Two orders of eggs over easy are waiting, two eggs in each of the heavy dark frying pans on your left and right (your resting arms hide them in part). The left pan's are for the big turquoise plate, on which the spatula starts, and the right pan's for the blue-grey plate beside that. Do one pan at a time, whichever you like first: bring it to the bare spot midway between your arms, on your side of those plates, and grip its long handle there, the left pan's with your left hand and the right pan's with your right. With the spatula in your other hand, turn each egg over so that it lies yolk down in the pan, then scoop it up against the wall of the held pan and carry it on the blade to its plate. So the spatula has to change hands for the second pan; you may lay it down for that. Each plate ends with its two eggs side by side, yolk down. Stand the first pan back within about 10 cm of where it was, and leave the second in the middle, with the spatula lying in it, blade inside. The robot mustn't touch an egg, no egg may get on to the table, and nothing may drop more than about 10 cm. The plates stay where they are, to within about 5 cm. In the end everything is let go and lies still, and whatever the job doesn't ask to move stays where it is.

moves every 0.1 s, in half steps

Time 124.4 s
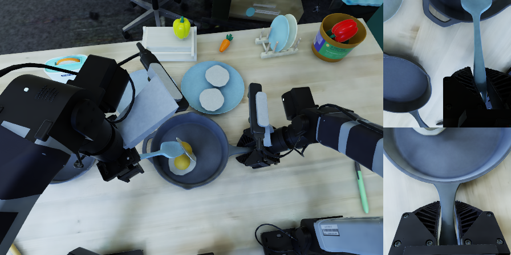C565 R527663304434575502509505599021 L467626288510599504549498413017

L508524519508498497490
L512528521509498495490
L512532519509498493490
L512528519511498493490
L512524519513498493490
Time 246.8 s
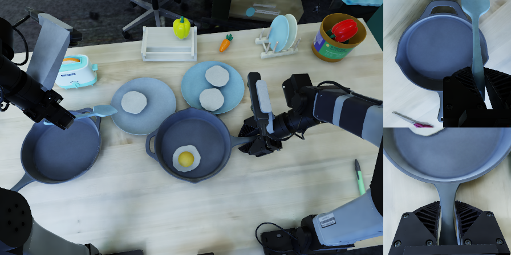C565 R529663311434575496500506600021 L426628316512599502579492440017

L544484464
L559476449500498500490
L569468444
L572470442498494500490
L566478442494492499490
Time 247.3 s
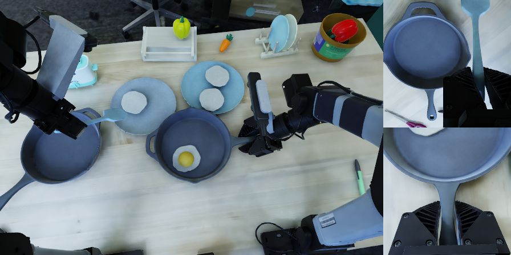C565 R529663311434575496500506600021 L436623308511599506578495438017

L566490436490490499490
L567496428488490499490
L559500431488490501490
L559504431490490501490
L559512431490490503490
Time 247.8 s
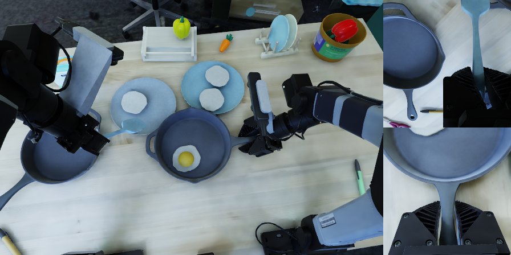C565 R529663311434575496500506600021 L450622298512599505578494438017

L548516440490490503490
L547518444492490503490
L547520446493488505490
L541520452493488505490
L544518456497488506490
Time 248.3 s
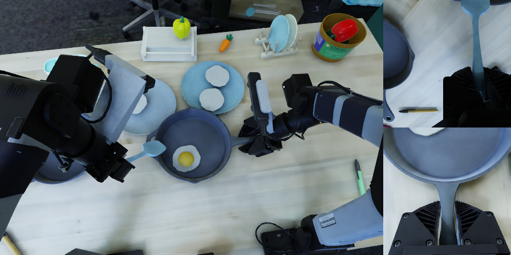C565 R529663311434575496500506600021 L462625285513599500578490438017

L540518463501486506490
L539520467501486506490
L524514482501488508490
L515512493503486508490
L511512495503488508490
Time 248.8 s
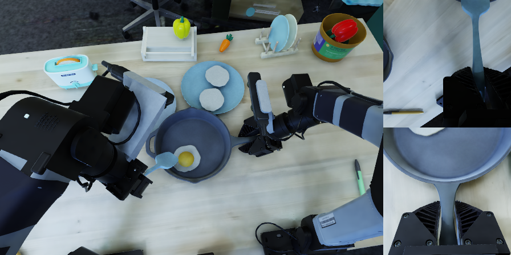C565 R529663311434575496500506600021 L470627278513599499579489440017

L513514491503490508490
L511512493505492509490
L506510497505492509490
L504508498505492509490
L504508500505492509490
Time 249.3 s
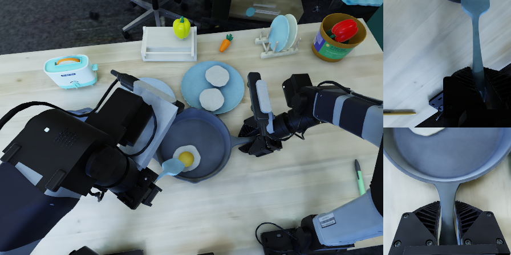C565 R529663311434575496500506600021 L474629275513599498580489441017

L502508500505494509490
L502508502505494509490
L495508506505494509490
L493506509507494509490
L489506511507494509490
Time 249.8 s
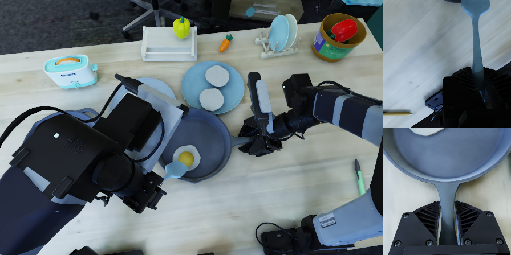C565 R529663311434575496500506600021 L476629273513599498580488441017

L489504511507496509490
L489504511505496509490
L489504511505496509490
L491504509505496507490
L493504507503498506490
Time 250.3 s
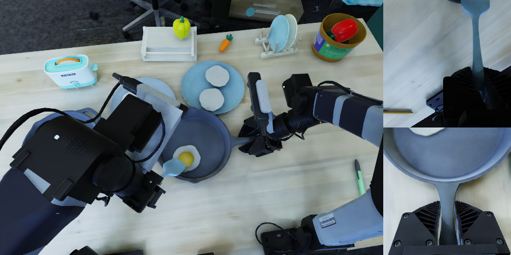C565 R529663311434575496500506600021 L475630274510599500581492442017

L496502504
hold
hold
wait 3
L504512500
L504520500496502500490
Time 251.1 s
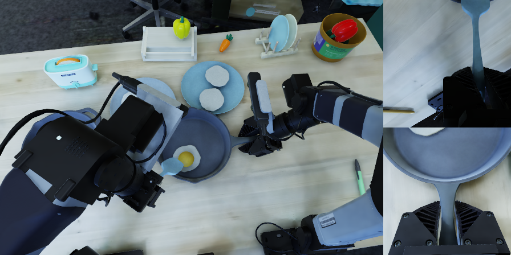C565 R529663311434575496500506600021 L474630275509600501582494443017

L504526500
L504520500
L506520503496500500490
L506520503494500501490
L504524502494502501490
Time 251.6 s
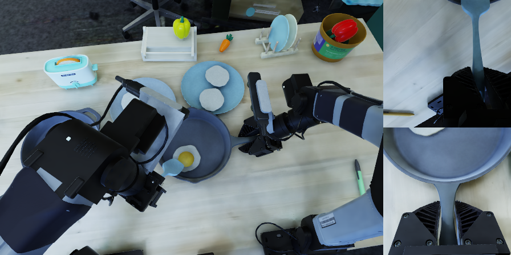C565 R529663311434575496500506600021 L474633275508600501582493443017

L504526500492502501490
L504524500494502501490
L504518500494502499490
L504514498
L502510498
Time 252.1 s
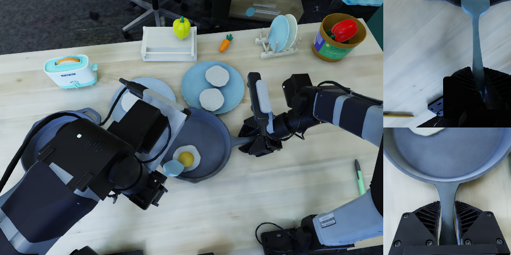C565 R529663311434575496500506600021 L475636276508600500582493443017

L502508496
L502508496
L502508496
L502508496
L502506496
L502502496
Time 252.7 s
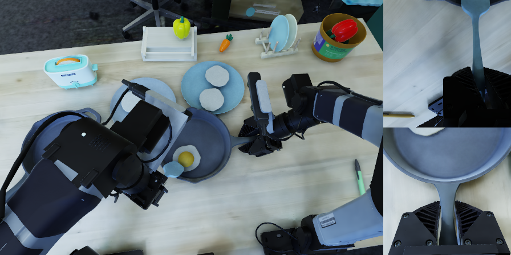C565 R529663311434575496500506600021 L475637276507600498581493442017

hold
hold
L509500507
L515500515500498498490
L522500526502498496490
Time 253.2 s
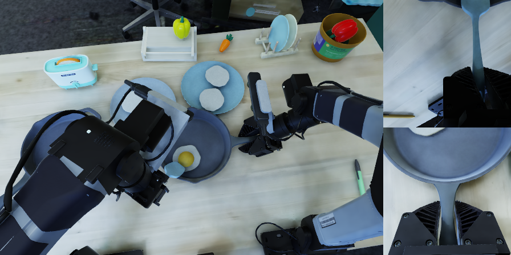C565 R529663311434575496500506600021 L475638276507600497581493442017

L525496532507498495490
L531492537507498495490
L536492544509498493490
L540492550511498493490
L541494552513498491490
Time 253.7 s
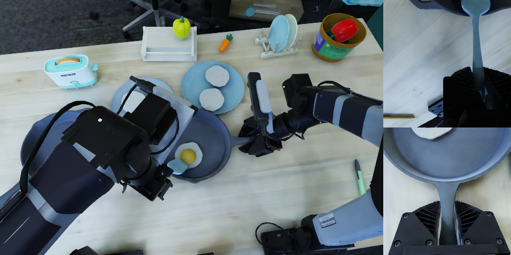C565 R529663311434575496500506600021 L477638279506600495581492442017

L543494556513498491490
L547496561515498489490
L550496565517498488490
L552496567517498488490
L556496571519498488490
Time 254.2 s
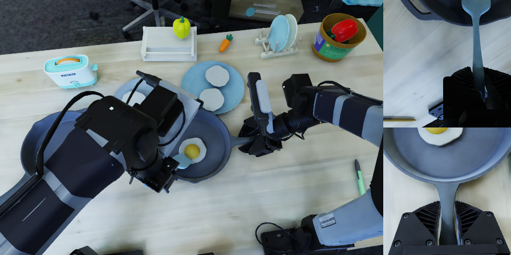C565 R529663311434575496500506600021 L480639282506600495581492441017

L557496574519496486490
L559498574521496486490
L559498576521496486490
L541484556519498486490
L525472538519498486490
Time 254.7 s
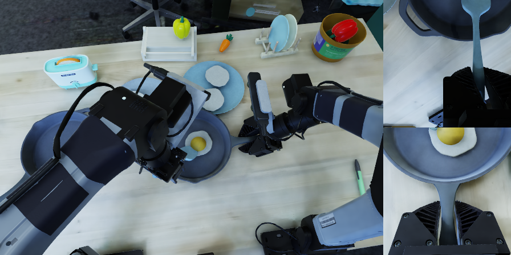C565 R529663311434575496500506600021 L484639288509600498580492441017

L498476520524506482490
L476480502524512480490
L463484493524514480490
L466484495522516482490
L480490502520518484490
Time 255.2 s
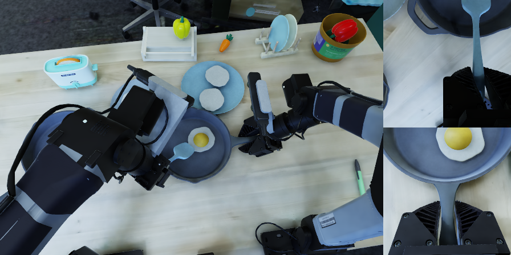C565 R529663311434575496500506600021 L478639286517598507577491436017

L486494505517518486490
L489492505515514487490
L493488505515512487490
L495486506515512487490
L493488505515510487490
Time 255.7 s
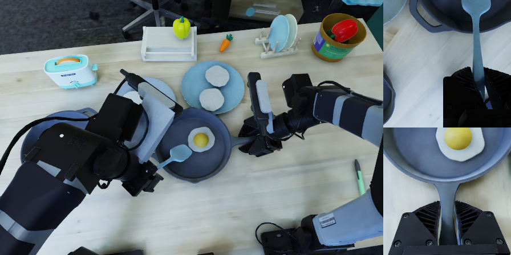C565 R529663311434575496500506600021 L474640285522597509572490431017

L493490505515510487490
L497488506513508489490
L505486507511506491490
L509484509511504493490
L509484509509502493490
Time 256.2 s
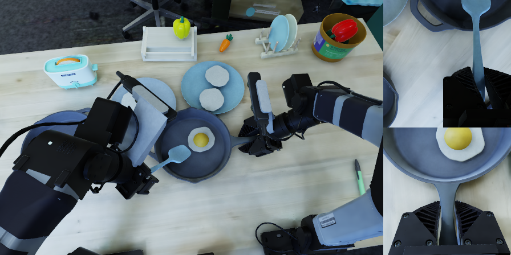C565 R529663311434575496500506600021 L473641285525596511569490428017

L507484507509502495490
L507484507509502495490
L505486507507500495490
L505490507504500496490
L504496504
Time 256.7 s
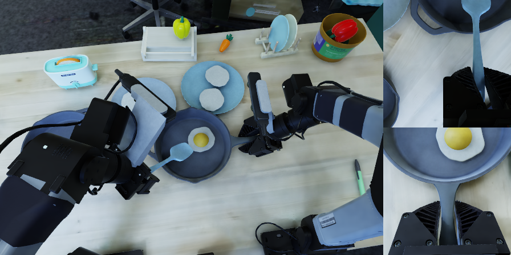C565 R529663311434575496500506600021 L473639285527595513568491428017

L502498504
L500498504
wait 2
L498510500
L496520498
L495528493
L493530491500498502490
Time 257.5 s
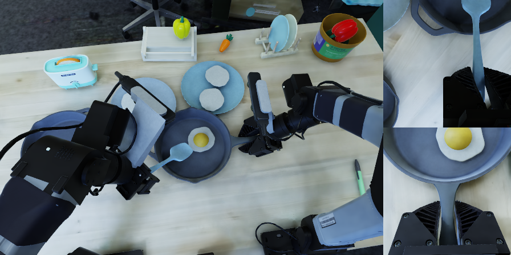C565 R529663311434575496500506600021 L473641285527595514569491428017

L495524493
L496522498
L498522500
L498524500
L498520498
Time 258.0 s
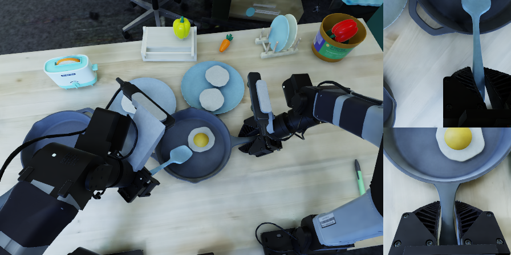C565 R529663311434575496500506600021 L473645285528595514569491428017

L496514498
L496510498
L496506498
L496508496
L496508496
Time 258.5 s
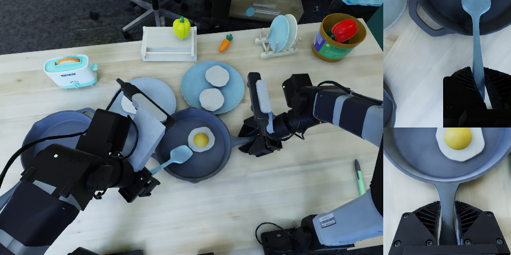C565 R529663311434575496500506600021 L473646285528595515569491428017

L496506496
L496504498
hold
hold
hold
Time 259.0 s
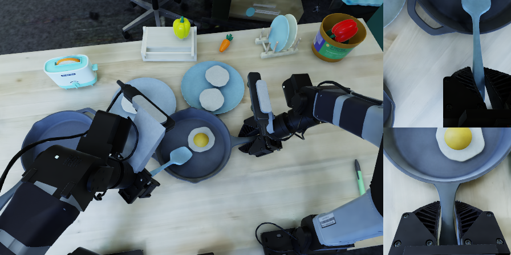C565 R529663311434575496500506600021 L473646284528595514569491428017

hold
L498504502
L498510502
L503508508
L509504513
L514500519
L518498522
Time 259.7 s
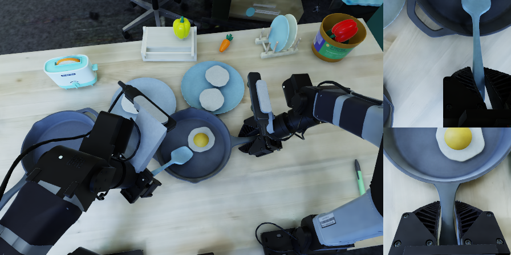C565 R529663311434575496500506600021 L474648285528595514569491428017

L520498526
L519494530
L519494532
L521494532
L521494532
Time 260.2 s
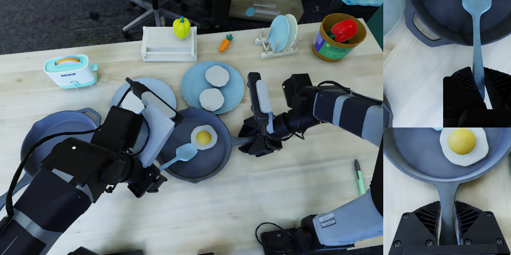C565 R529663311434575496500506600021 L477648287527595513569490428017

L519494530
L515492530
L515492530
L517492530
L519494530
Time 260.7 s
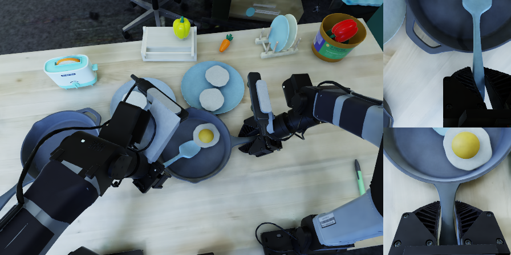C565 R529663311434575496500506600021 L479649289527595513569490429017

L516494528
L510492523
L508492521
L506492521
L506492521
L506492521
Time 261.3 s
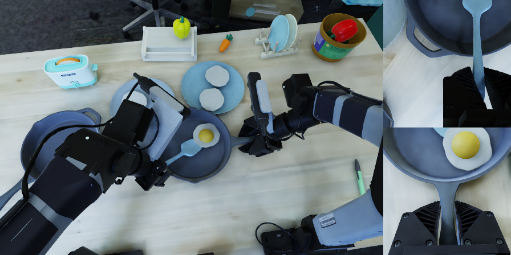C565 R529663311434575496500506600021 L480649291527595513569490429017

L506492519
L505492513
L503494506
L502498502
hold
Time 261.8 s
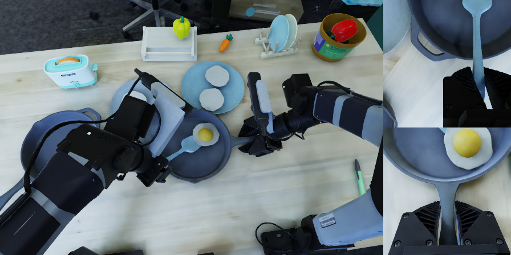C565 R529663311434575496500506600021 L481648293526595514569492429017

hold
L511504509
L521508516502500498490
L528512525505500494490
L527512529507500493490
L529510531507498491490
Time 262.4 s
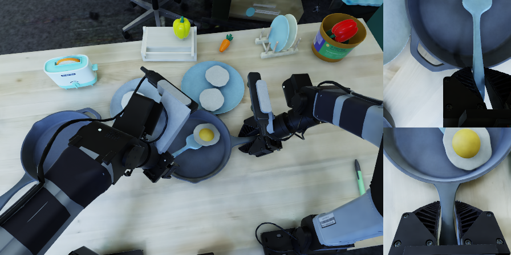C565 R529663311434575496500506600021 L484649296528595516569492428017

L531512529507498491490
L534512527507500491490
L536512527507500489490
L523516516509500485490
L512520505514500481490
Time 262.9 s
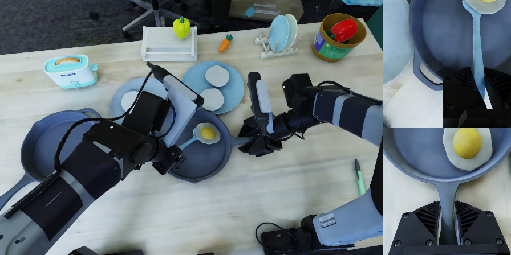C565 R529663311434575496500506600021 L489652301531592522569493428017

L503520492516502475490
L501508486521502470490
L497496484521502468490
L497488488523504468490
L486476479519508474490
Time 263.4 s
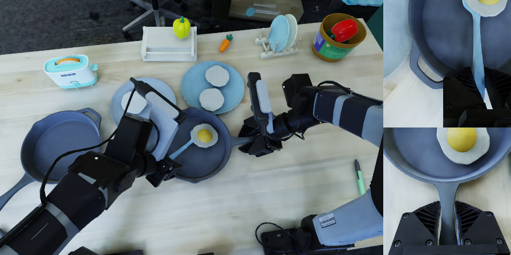C565 R529663311434575496500506600021 L486655299542585532570492429017

L471472467514510481490
L460470454507512489490
L454478437501514492490
L449492419490516499490
L446500407482516504490
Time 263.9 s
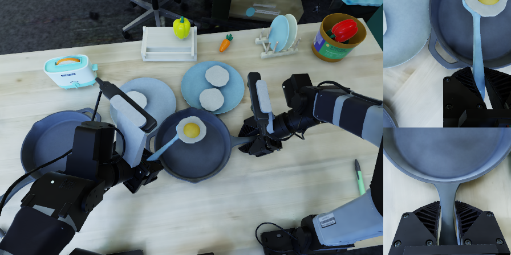C565 R529663311434575496500506600021 L475646296545580541571496429017

L470510417480516502490
L471496419475516508490
L471476425473514512490
L460456430470512519490
L454452429468510523490
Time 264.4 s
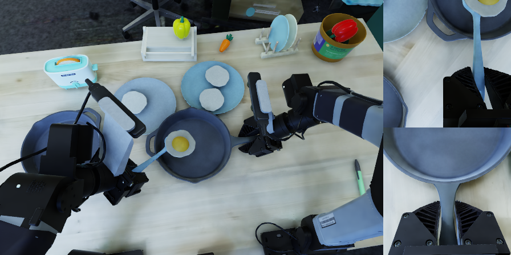C565 R529663311434575496500506600021 L468640288539587531568495427017

L462480432468508519490
L474508435471506513490
L485522442475504508490
L490518455482504504490
L495514465486504503490
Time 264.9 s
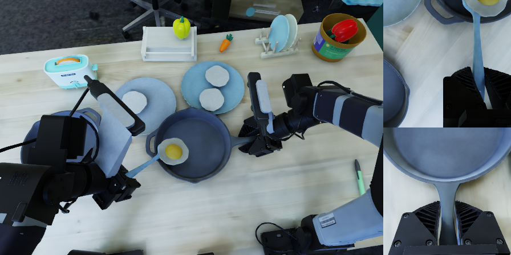C565 R529663311434575496500506600021 L465638284533591523567494426017

L497512470488504501490
L496510474490502501490
L498508482492502499490
L499506488
L501504492
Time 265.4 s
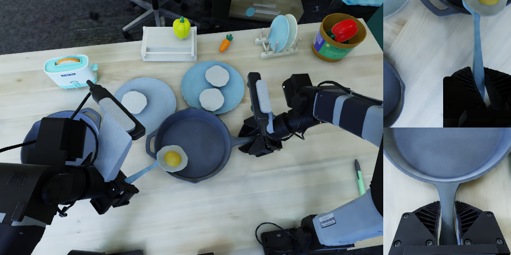C565 R529663311434575496500506600021 L464639281533593518566491425017

L502502496
L504502498
L504502498
L504502498
L504502498
L504502498
L504502498
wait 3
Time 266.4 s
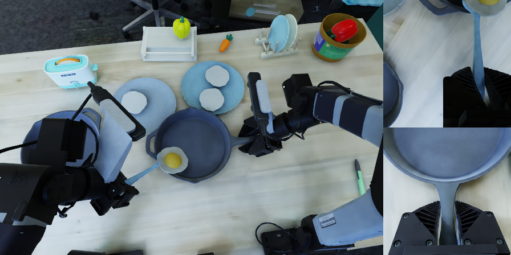C565 R529663311434575496500506600021 L464640280533593517566490425017

hold
hold
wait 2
L497490514497498506490
L492480525491498511490
L489470537488498517490
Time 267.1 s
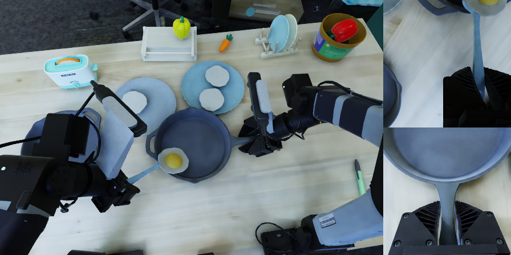C565 R529663311434575496500506600021 L464639281533594513566487426017

L486458543490498523490
L487458529489498527490
L489464515487498529490
L489468505483496531490
L488470503483496531490
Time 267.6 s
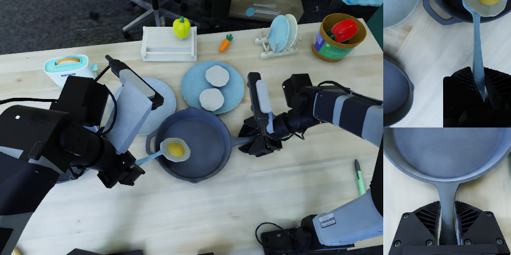C565 R529663311434575496500506600021 L467633288524597506565489425017

L487470505483494531490
L486470505483494533490
L487468505483494533490
L488468503483496533490
L486474501487496527490
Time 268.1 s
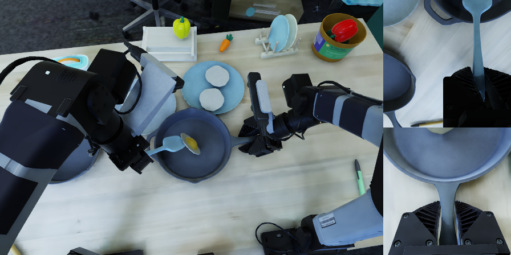C565 R529663311434575496500506600021 L470629291513599497567489427017

L482482496492496523490
L484486499497496516490
L489488505501498510490
L497492514508498505490
L502496518510500501490
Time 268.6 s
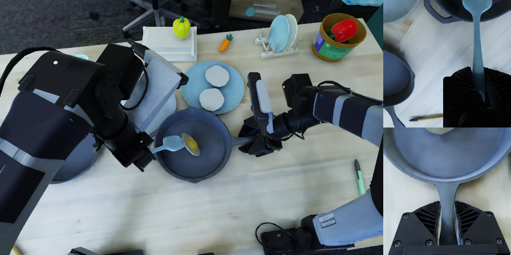C565 R529663311434575496500506600021 L471628291511599495568489428017

L506502523514500497490
L510508523515500493490
L510510521515500491490
L512504519517500492490
L512498521519500490490
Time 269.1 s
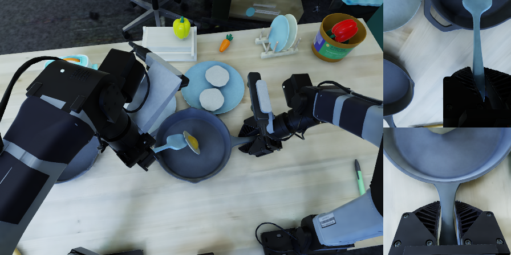C565 R529663311434575496500506600021 L473631293514599498568489428017

L512496523519500490490
L512498523519500490490
L508496521515500493490
L504492518512500497490
L501488516512500499490
